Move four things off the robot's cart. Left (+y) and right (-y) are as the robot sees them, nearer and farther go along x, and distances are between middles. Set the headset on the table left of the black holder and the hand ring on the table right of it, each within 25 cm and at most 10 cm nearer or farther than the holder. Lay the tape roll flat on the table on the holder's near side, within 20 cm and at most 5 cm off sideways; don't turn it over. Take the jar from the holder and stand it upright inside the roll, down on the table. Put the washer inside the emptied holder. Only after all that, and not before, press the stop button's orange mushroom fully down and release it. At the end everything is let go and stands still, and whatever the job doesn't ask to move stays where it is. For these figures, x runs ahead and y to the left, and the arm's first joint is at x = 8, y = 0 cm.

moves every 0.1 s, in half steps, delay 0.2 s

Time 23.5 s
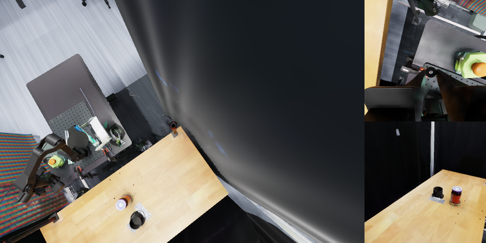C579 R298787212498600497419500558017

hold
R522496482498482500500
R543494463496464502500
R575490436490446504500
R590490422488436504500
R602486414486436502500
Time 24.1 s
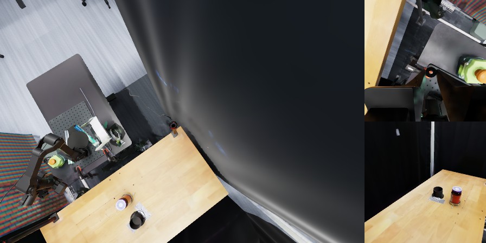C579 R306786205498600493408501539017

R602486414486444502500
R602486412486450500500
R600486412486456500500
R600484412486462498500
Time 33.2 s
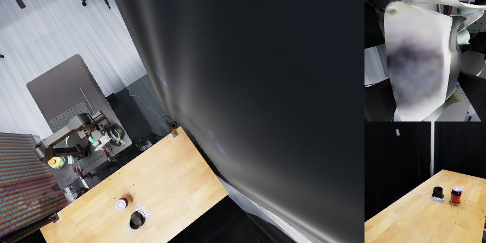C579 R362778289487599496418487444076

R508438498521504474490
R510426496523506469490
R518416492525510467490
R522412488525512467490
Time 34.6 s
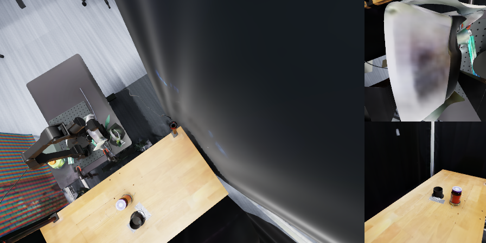C579 R368753285523595522417531454076

R576518406472472481490
R582520398468466483490
R582520398466462485490
R582520396464458491490
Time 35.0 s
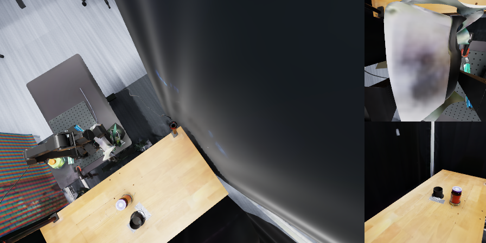C579 R380756270530595512429530437076

R582518396462454493490
R582518396460448495490
R582516396460444497490
R584516396460442501490
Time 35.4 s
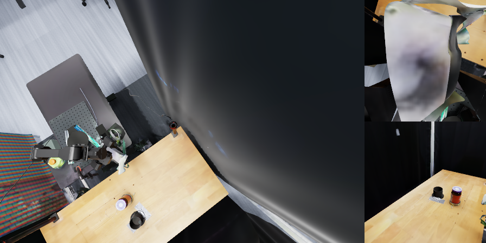C579 R399761247534594498458513410076

R584516398460440505490
R582516398460436507490
R582514398460434509490
R580518398460434509490
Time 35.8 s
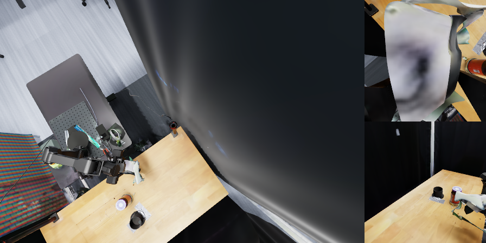C579 R413765229534594490493491401076

R578522400460436511490
R570532404464444513490
R562542407470450513490
R554554415476460511490
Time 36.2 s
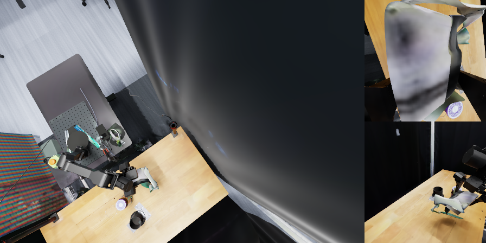C579 R430772207533592481544467416076

R548562421480464510490
R540568429484474508490
R534572431486480506490
R531574437488482506490
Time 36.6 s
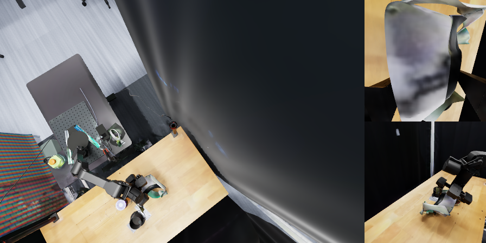C579 R440786191531592478565462435076

R531574439490482506490
R521564458494488508490
R511554476498494506490
R506538492500498504490
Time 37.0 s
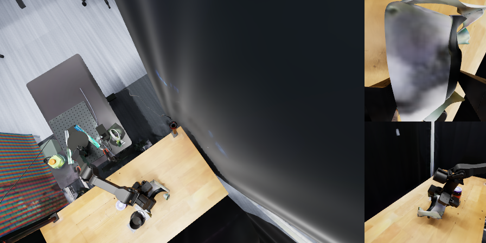C579 R445802179529593476574462444076

R504530496502498504490
R502516498
hold
R500502500500500500514
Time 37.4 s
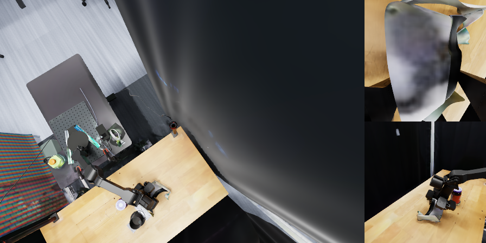C579 R445808179527594477575465445076

R500500500500500500510
R500500500500500500510
hold
hold
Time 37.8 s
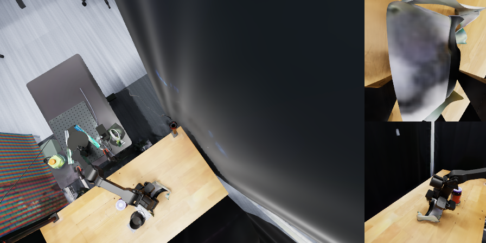C579 R446808178527593477575464445087

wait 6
R494484504
R490468508
R486460510
R486458512
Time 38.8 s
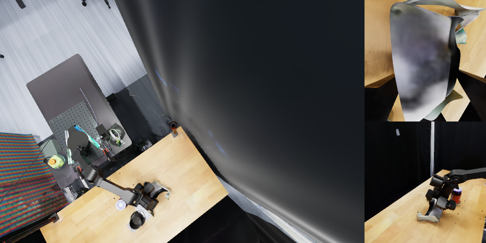C579 R445806179527593477575464445086

R478450516
R470438521
R449428537504506500500
R433422553508514498500
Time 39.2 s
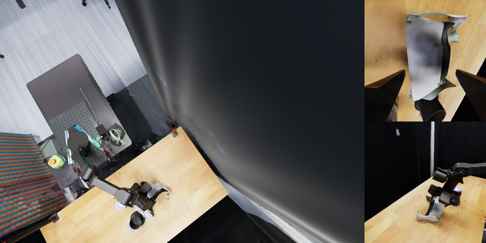C579 R441794182527593477575464445086

R434456569522538494495
R442490579534560491495
R448516581540570491495
R452516581538570493500
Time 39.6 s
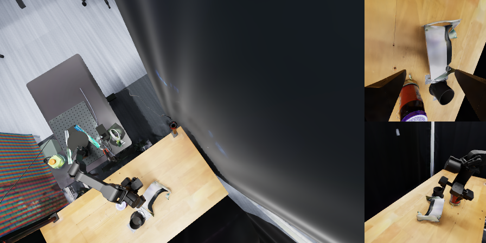C579 R428784194526595482558470424079

R452516579536570495494
R452516579536570497500
R452516579534572501494
R452516581534572503500
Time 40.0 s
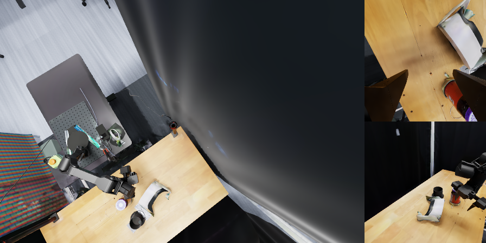C579 R418786210523597493513490401074

R452514581534572505495
R450516583534572507500
R450516583530572511494
R448518585530572515500
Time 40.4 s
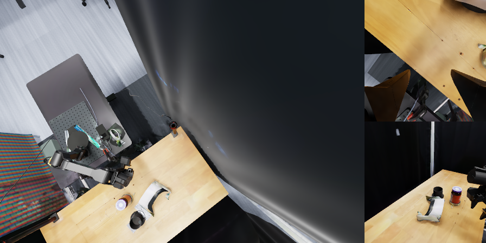C579 R409789227519598504463511408065

R448516585528572517493
R446516589528572521500
R444530591522554522495
R442546595516538520500
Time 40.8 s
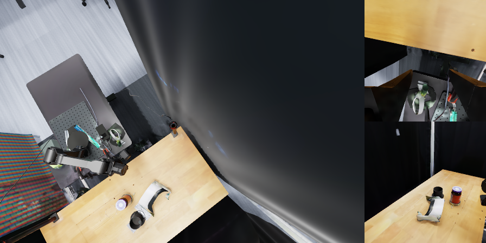C579 R399791244512598514422518440056

R448560585508508512500
R458564575504488504500
R469552553502482502500
R479538536500486500500
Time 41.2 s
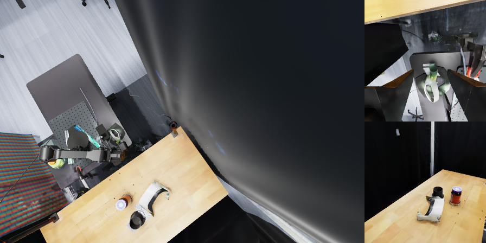C579 R389800259505598519413514453057

R490518516500494500500
R498506506
hold
hold
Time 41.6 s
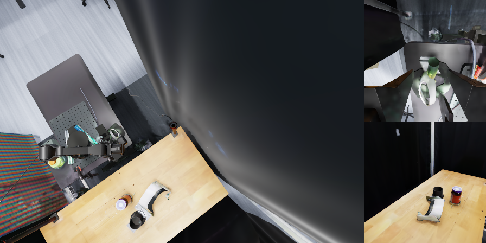C579 R385806266503598520417514446057

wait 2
R494516504492500500491
R488534510486500500491
R488544512486498500500
R494544510492498500500
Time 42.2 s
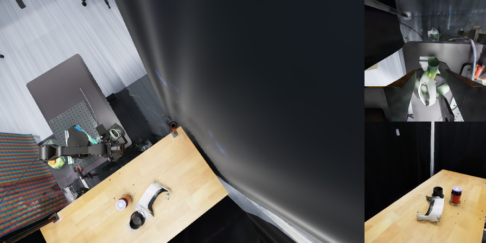C579 R385808267503598518417513445047

R498536506
R500530502
R500516500500500500460
R500506500500500500460
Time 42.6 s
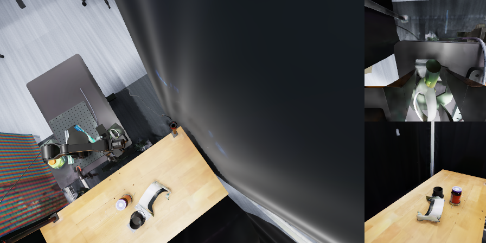C579 R384816268503599513418510444048

R498500500500500500467
R498500500500500500479
R498502500500500502479
R500502500500500500479
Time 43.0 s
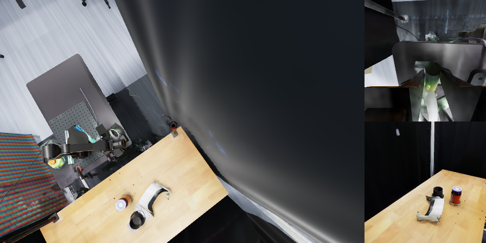C579 R384817268504599513418510444021

R502476492500502500490
R502454486500506500490
R521444460500518500490
R537448435500530500490
R548452425500532498490
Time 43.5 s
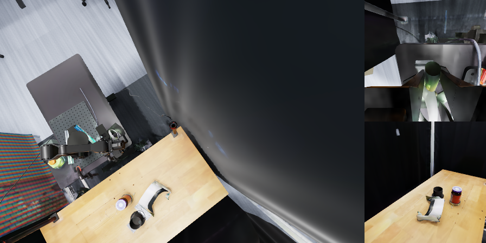C579 R385812266503599512416510447021

R544458427500530500490
R533470445500522500490
R525476461500514500490
R514488482
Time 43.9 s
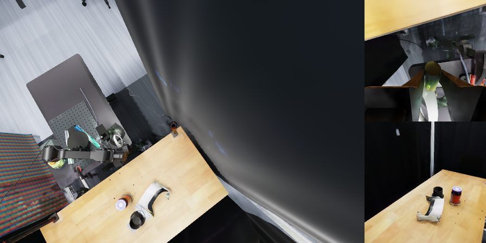C579 R394802251507599511406510467021

R506494494
hold
hold
hold
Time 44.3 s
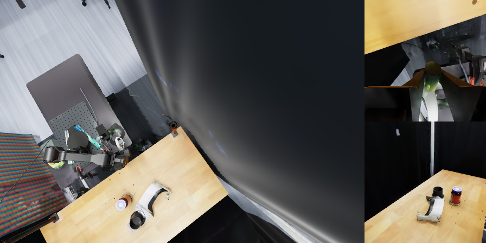C579 R395801249506599511405509470021

hold
R506478482502510498490
R507456462502520498490
R512426432502532496490
R510410416504540496490
R502414398504546494490
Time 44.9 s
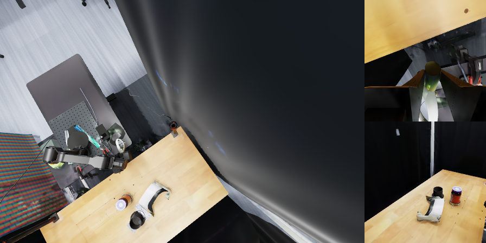C579 R397793242509599511402510481021

R490426392504550494490
R473450383504554494490
R463464379504556494490
R449486377504556494490
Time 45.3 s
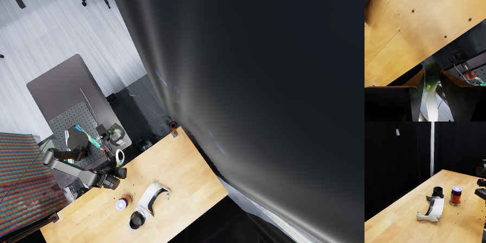C579 R396780223515598509402514511021

R441498379502556492490
R437508383502554494490
R437508383502552494490
R437508381502550494490
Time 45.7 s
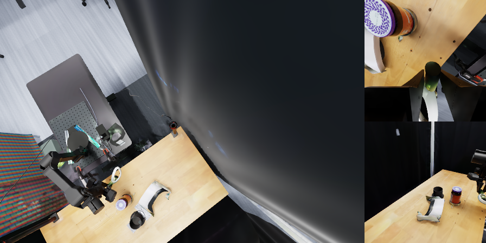C579 R384777195523597503416518552021

R437508381500546492490
R437508381500544492490
R437506381500542492490
R443514383500536494490
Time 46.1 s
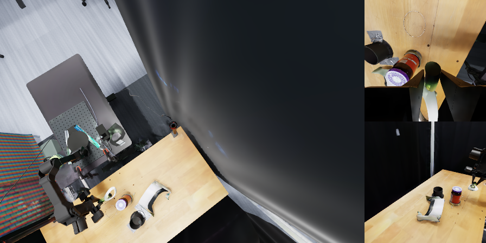C579 R373779174526596497436520574021

R447520385498532494490
R464536391498526494490
R474548395500520494490
R492564406502512496490
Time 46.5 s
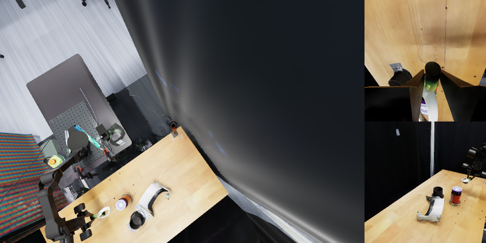C579 R360785149529595489459523588021

R506572418500508498490
R516578428500504498490
R518580432
R517574444502500498490
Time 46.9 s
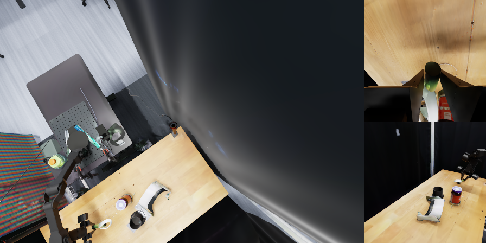C579 R360798134530595488465523591021

R515568456
R507552474502502500490
R502538490
R502520498502500500521
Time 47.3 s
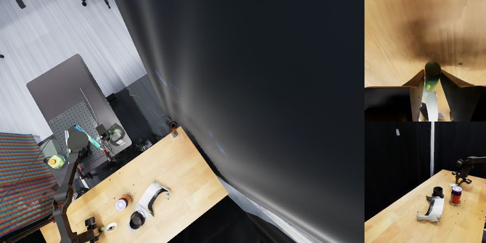C579 R363814124531595490465521591021

R502506498502500500521
R498500498500500500520
hold
hold
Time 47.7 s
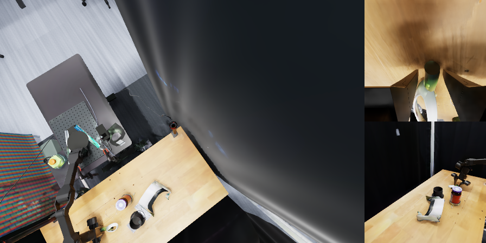C579 R364816123530595490466520592042

hold
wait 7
R494476502
R484454504498504500500
R479430526492498508500
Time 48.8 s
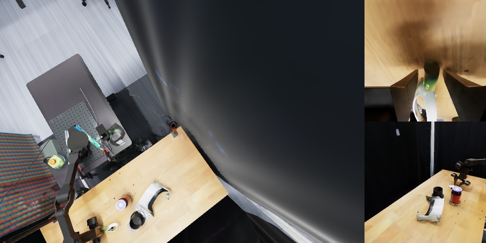C579 R363816124531595490466520592041

R479420548490490518500
R478418575487478530495
R474420591485470538495
R454440601489468534494
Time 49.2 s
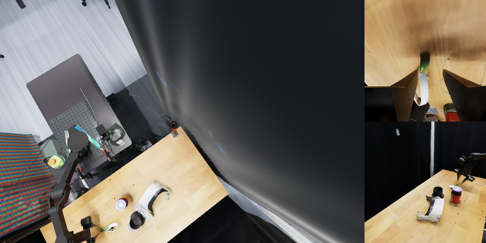C579 R360802130524596487460522589040

R440456603495468528500
R422476602500472520493
R416488598500474514500
R410498596504478510493
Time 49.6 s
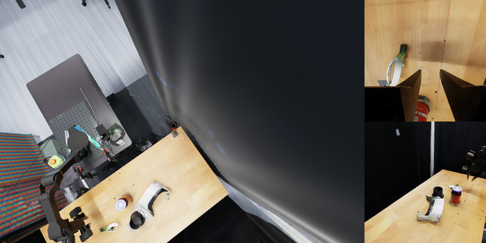C579 R350789150507598484437517576031

R410498596504480510500
R412498596504484508493
R410498596506488508500
R410498598506492506493
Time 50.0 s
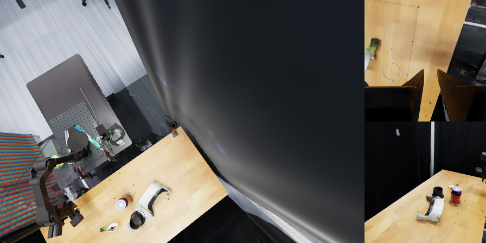C579 R330787172502599487425510565022

R410496598506496506500
R412498598506502504493
R410496596508508504500
R410496598508514502495
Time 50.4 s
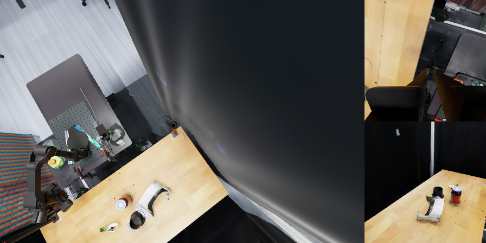C579 R314786189499600491422506563013

R410496600508520502500
R410496598506528500500
R410494598506532500500
R416506598504538498500
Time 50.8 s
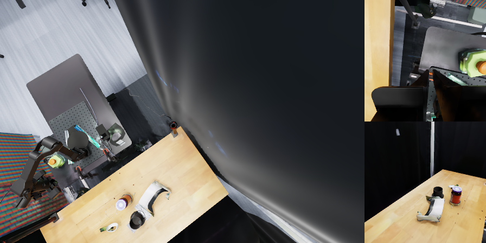C579 R296785208498600496430502572006

R422516596504542498500
R436532587502544498493
R444542579502544500493
R461540559502536500500
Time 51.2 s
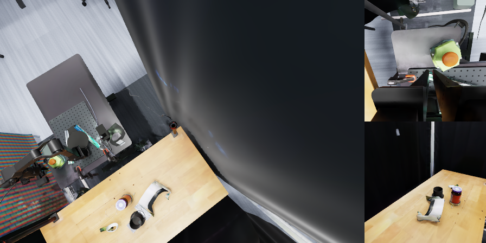C579 R279787228499600499452501588003

R473530541500526500500
R488514518500512500500
R496504506
hold
